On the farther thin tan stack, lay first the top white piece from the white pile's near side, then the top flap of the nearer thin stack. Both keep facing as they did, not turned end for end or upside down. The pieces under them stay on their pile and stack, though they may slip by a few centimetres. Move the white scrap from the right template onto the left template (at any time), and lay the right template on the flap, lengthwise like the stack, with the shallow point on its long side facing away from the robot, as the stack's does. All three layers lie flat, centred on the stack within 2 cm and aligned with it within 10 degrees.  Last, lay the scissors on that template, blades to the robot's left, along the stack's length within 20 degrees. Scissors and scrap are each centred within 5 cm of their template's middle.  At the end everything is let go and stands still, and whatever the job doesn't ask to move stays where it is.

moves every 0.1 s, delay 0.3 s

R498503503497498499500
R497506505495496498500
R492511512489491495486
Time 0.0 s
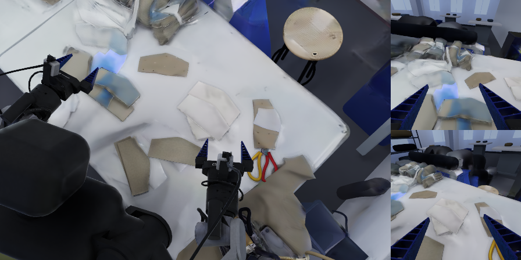C574 R517766322506528596600500494104e506717194 L404766388548525584587495451104e345762271

R489519517483488493486
R486521522480484491479
R485523523478483491486
R487523523478483490479
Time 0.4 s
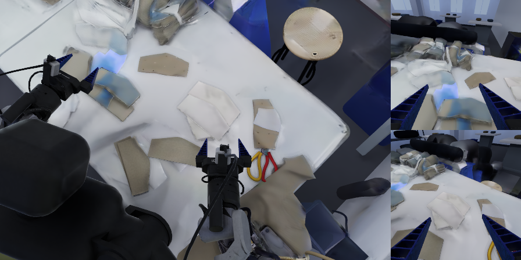C574 R515772326498543590600494505091e516711204 L404766388548525584587495451104e345762271

R488523523478483489486
R488524524477482489480
R486525526475480489486e506530570
R482524529475480489479e497539577
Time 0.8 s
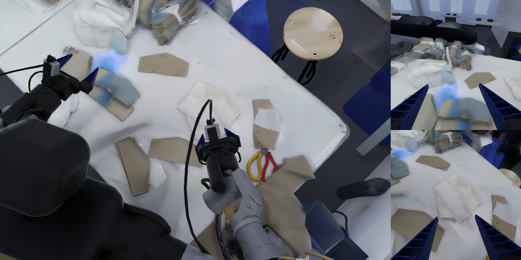C574 R509782334486569571595488530065e532702230 L404766388548525584587495451104e345762271

R483520530477482490486
R488521525478484491480
R490521524479484491487
R492523518483488493486
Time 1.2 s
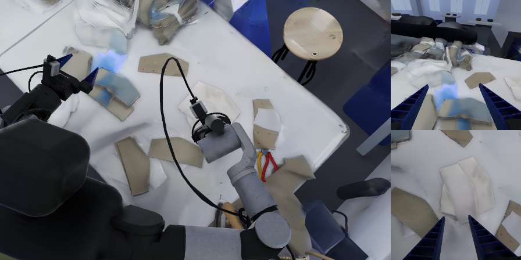C574 R503793342484591538580490559040e531711257 L404766388548525584587495451104e345762271

R494523513487492494493
R499524506493496497500
R499522505
R503514501
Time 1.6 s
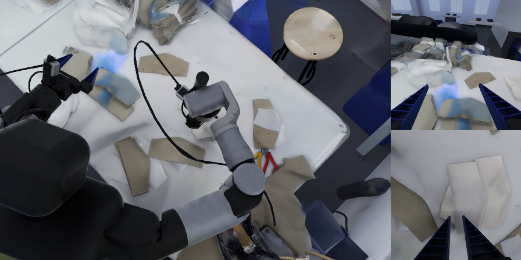C574 R499802349489599511567499574021e522719281 L404766388548525584587495451104e345762271

R500506499
hold
hold
hold
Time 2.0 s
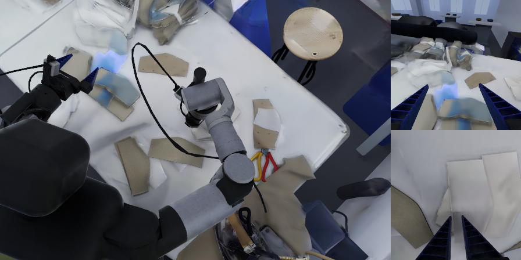C574 R498808351489599509566500575021e517721285 L404766388548525584587495451104e345762271

R498502500
R497504500
R496505500500499500500
R497505500
R498505500
R499506499
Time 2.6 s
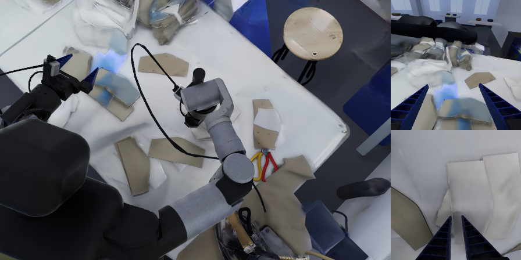C574 R497809351489599509566500575021e517722286 L404766388548525584587495451104e345762271

R500507499
R500506499
R500505500
R500505500
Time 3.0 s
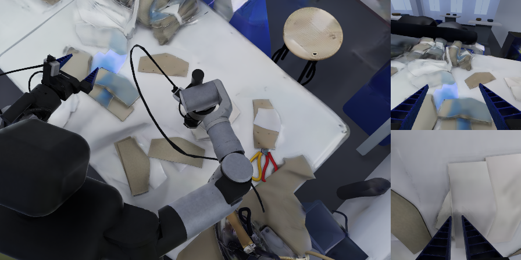C574 R497811351489599509566500575021e516723286 L404766388548525584587495451104e345762271

R500505499
R500504499
R500504500
R500504500
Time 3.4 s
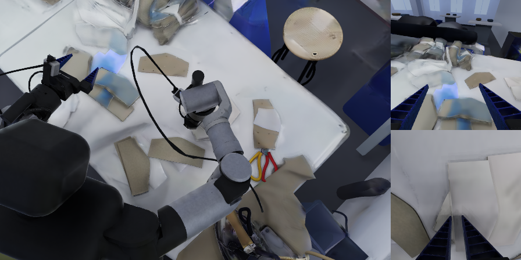C574 R497813351489599509566500575021e516724286 L404766388548525584587495451104e345762271

R500505499
R500505499
R499505500
R500500500
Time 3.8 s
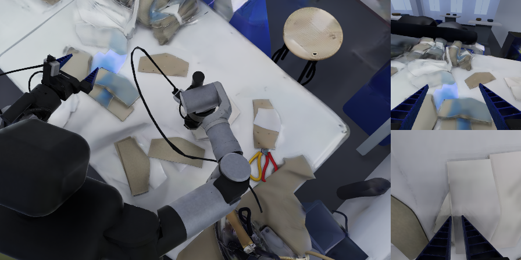C574 R497814351489599510566500575021e515724286 L404766388548525584587495451104e345762271

hold
hold
hold
R500500499500500500480
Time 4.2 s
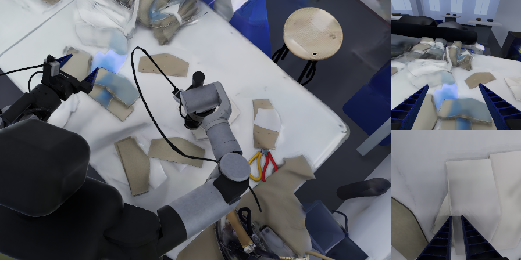C574 R497815351489599510566500575020e515724286 L404766388548525584587495451104e345762271

R500500499500500500480
R500500499500500500490
R501500499500500500492
R501500500500500500492
R500500500500500500492
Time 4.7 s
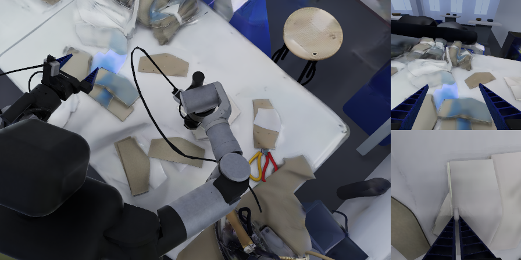C574 R497815351489599510566500575008e515724286 L404766388548525584587495451104e345762271

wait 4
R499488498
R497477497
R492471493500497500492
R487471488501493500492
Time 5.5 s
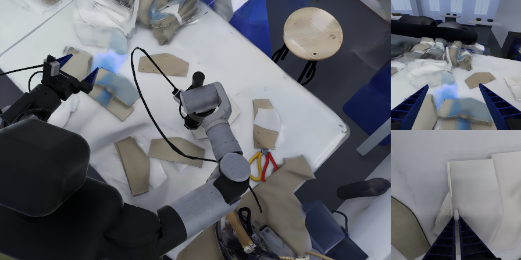C574 R497814350489599509566500575008e516723285 L404766388548525584587495451104e345762271

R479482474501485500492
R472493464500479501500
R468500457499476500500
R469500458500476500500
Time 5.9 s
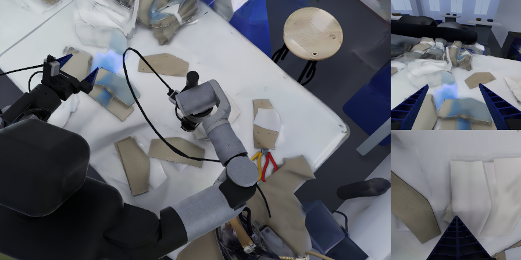C574 R492803345489599509558499582000e521720282 L404766388548525584587495451104e345762271

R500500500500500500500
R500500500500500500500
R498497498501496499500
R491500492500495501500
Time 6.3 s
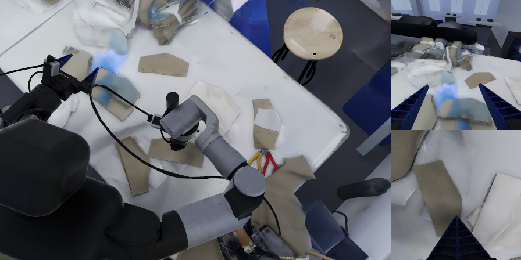C574 R483804332486599504538501592000e524719276 L404766388548525584587495451104e345762271

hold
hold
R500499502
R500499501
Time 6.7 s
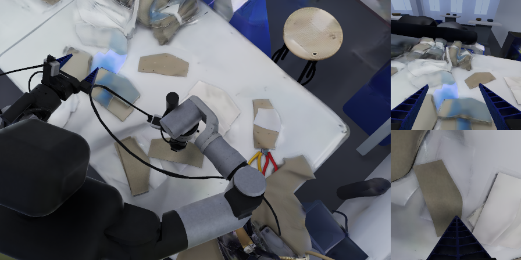C574 R483804331487599505535500594000e524719277 L404766388548525584587495451104e345762271

R500499501
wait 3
R504502506500504500514
R508505512500508500507
R513509521500513500509
R517512528500517499500
R518511529500517499510
R516510526500515500507
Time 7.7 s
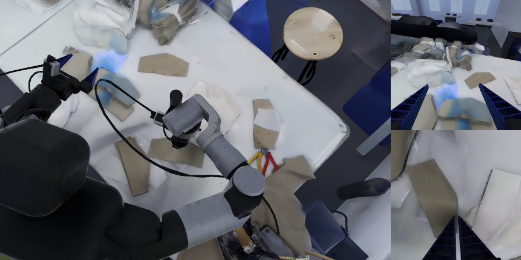C574 R486806335487599506544500590007e522720278 L404766388548525584587495451104e345762271

R512507519500512500506
R508505513500509500500
R503502507500504500500
R501500503
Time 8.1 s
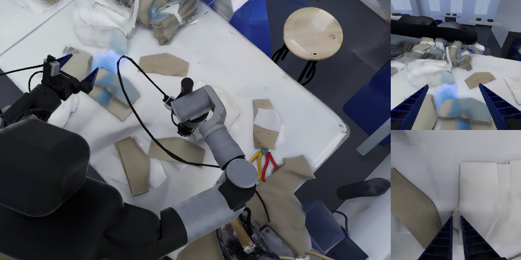C574 R492810345489599508563500578018e519722282 L404766388548525584587495451104e345762271

hold
hold
hold
hold
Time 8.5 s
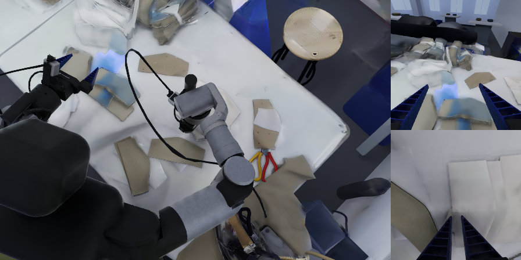C574 R493811347490599509565500576019e517723284 L404766388548525584587495451104e345762271

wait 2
R501502500
R502505501501499500500
R502506502
R502505500
R501505499
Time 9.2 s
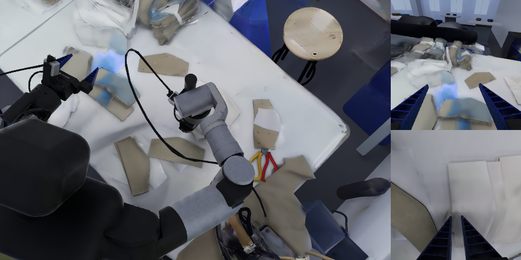C574 R493811348489599510565500576019e517723284 L404766388548525584587495451104e345762271

R500506499
R500506498
R500506499
R501506499
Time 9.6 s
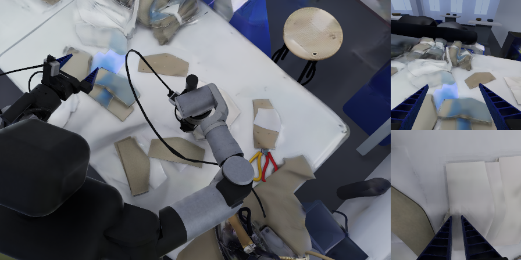C574 R494813348489599510565499576019e517724284 L404766388548525584587495451104e345762271

R500506499
R500505498
R500505498
R500506499
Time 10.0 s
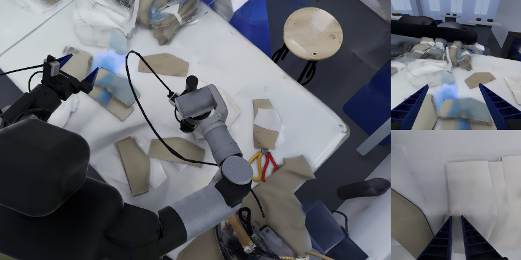C574 R494814348489599510565499576019e516725284 L404766388548525584587495451104e345762271

R500507499
R500500500
R500500500
R500500499
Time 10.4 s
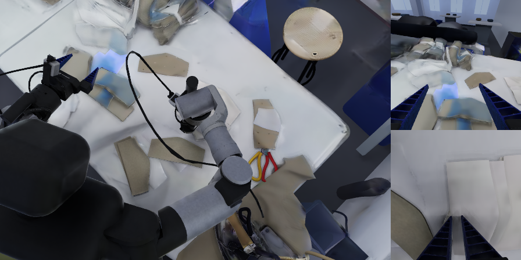C574 R494815348489599510565499576019e516725284 L404766388548525584587495451104e345762271

hold
R500500499500500500480
R500500499500500500480
R501501499500500500491
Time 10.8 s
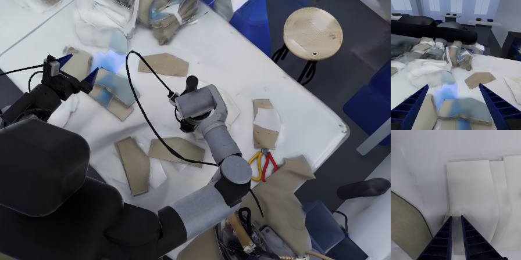C574 R494815349489599510565499576019e516725284 L404766388548525584587495451104e345762271

R501501499500500500492
R500501499500500500492
hold
hold
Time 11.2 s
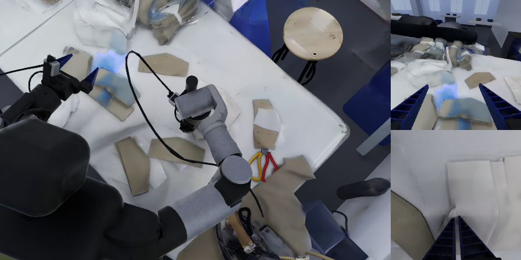C574 R494815348489599510565499576008e516725284 L404766388548525584587495451104e345762271

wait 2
R499489498
R498478497
R494471494500497500492
R489470490501495500492
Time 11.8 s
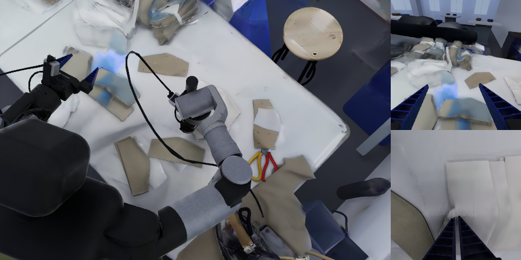C574 R493814347489599510565500576008e517724284 L404766388548525584587495451104e345762271

R482481478501486500492
R475491468500478500492
R472499459499475500492
R472500459500475500492
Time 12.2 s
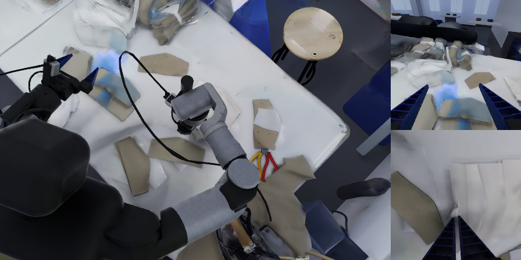C574 R490803343489599510557499582008e521720280 L404766388548525584587495451104e345762271

R477502463500479501492
R481504469500483501492
R488513474500491500492e501511486
R491522476e499516485
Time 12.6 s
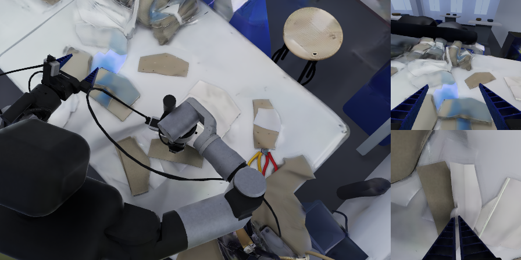C574 R479804326486599504527500596008e524720275 L404766388548525584587495451104e345762271

R494523482
R496520489
R498511496
R499504499
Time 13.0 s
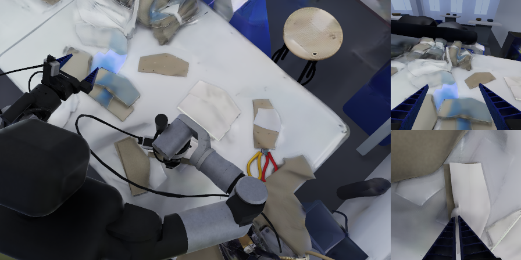C574 R476811317486599503519500598008e525723270 L404766388548525584587495451104e345762271

hold
hold
hold
hold
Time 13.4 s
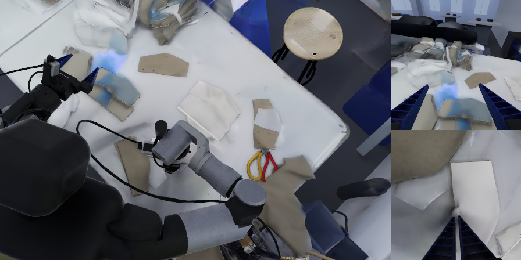C574 R475814316486599503519500598008e525725269 L404766388548525584587495451104e345762271

R500499501501500500514
R500499501500500500513
R496489500500500500510
R494480500
R489483500501508500500
R489491499500517500500
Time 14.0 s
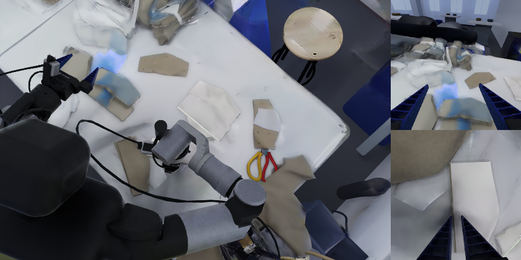C574 R475813316486599503520500598020e524725269 L404766388548525584587495451104e345762271

R483496498500522500500
R481498498500525500500
R478500496500525501500
R479500497500526500500
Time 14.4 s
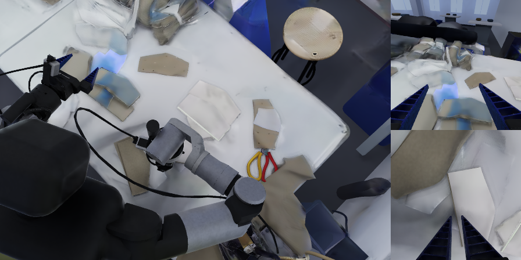C574 R470808316488599507541499591020e523727271 L404766388548525584587495451104e345762271

R479500497500526500500
R479500497500526500500
R480500496499525500500
R480500497500524501500
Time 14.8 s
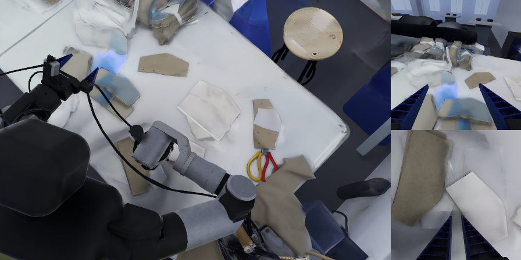C574 R462808315491599511573499569020e517734273 L404766388548525584587495451104e345762271

R484501498500519500500
R487502497500515500500e492501510
R487507498500508500500e495497512
R487511499
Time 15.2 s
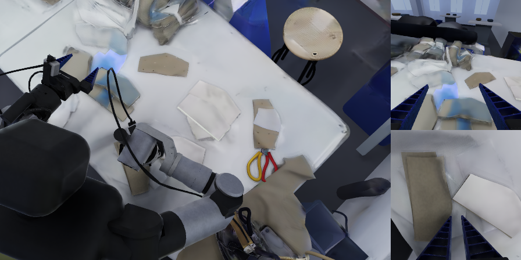C574 R454808314495599513592499540020e511740276 L404766388548525584587495451104e345762271

R492508499
R498503499
hold
hold
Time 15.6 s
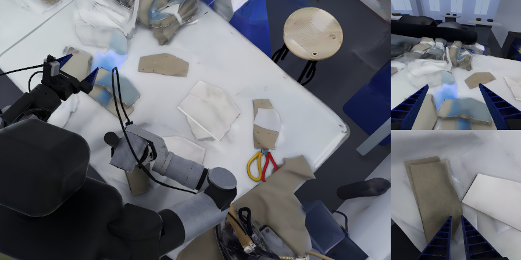C574 R449811314496599513594499534020e508741278 L404766388548525584587495451104e345762271

R502502500
R503504501
R504506501500501500500
R503505501e505493504
R502504500e504491506
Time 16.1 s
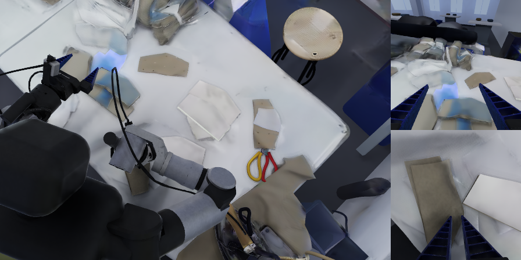C574 R450811314496599514594499533020e508740279 L404766388548525584587495451104e345762271

R502503501
R501504499
R501504499
R500504499
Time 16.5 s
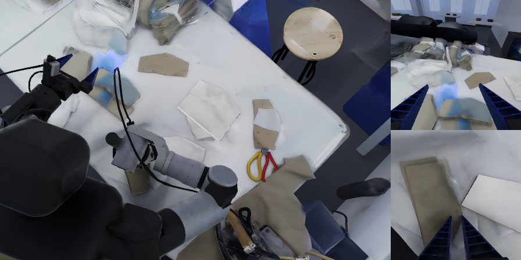C574 R451813314496599514595499533020e509739279 L404766388548525584587495451104e345762271

R500505499
R500505500e501496504
R500504499e501496504
R500500500
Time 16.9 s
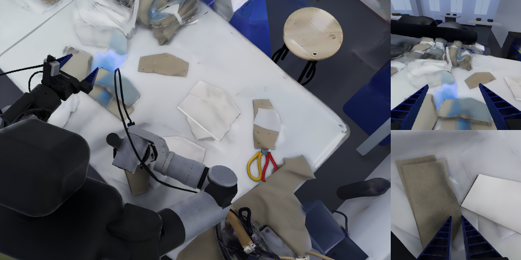C574 R451815314496599514595499532020e509739279 L404766388548525584587495451104e345762271

hold
hold
hold
R501500500500500500480
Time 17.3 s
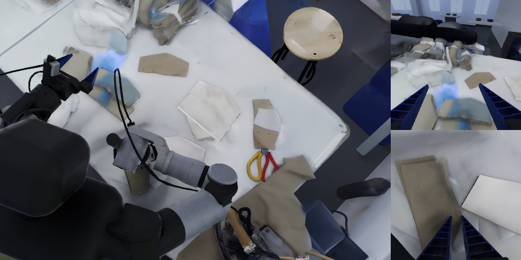C574 R451815315496599514594499533020e509738280 L404766388548525584587495451104e345762271

R501500500500500500480
R500500499500500500490
R500500499500500500491
R500500499500500500491
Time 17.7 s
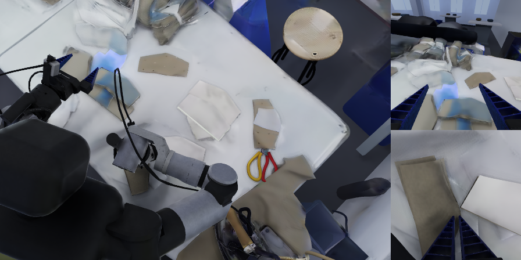C574 R451815315496599514595499533009e509738280 L404766388548525584587495451104e345762271

R500500499500500500491
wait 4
R502488501
R504476501
R508471507501496500492
R512473509501493500491
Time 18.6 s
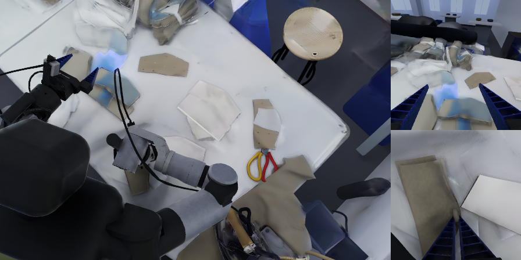C574 R451814314496599513595499533009e510737280 L404766388548525584587495451104e345762271

R518482512501483500491
R521491514501474500492e519473500
R524496515501473500492e518474497
R526498515501473500492
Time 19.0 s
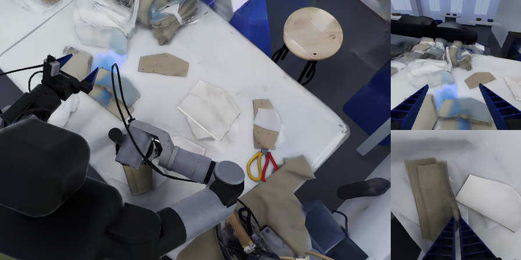C574 R456804316494599512589500546009e515730281 L404766388548525584587495451104e345762271

R526499515501473500492
R526499515501472499492
R526499515500472500492
R526499515500473500492
